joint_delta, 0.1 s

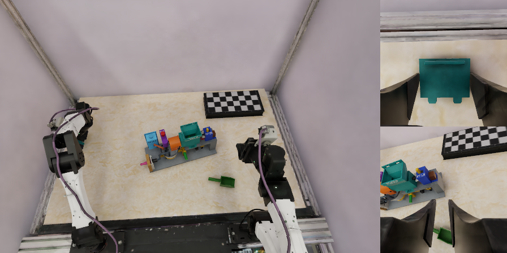R joints -3 37 31 -11 -13 13, 282 -271 227, 94 19 -29, 10 -95 -29, 25. L joints 11 139 110 -49 -43 -74, 474 492 18, 1 70 -72, 100 -2 0, 90. Camera -131 -43 983, 56 -3 -83, -6 -100 0

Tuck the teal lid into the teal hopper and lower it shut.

R500500500500500500499 L500500500500500500496
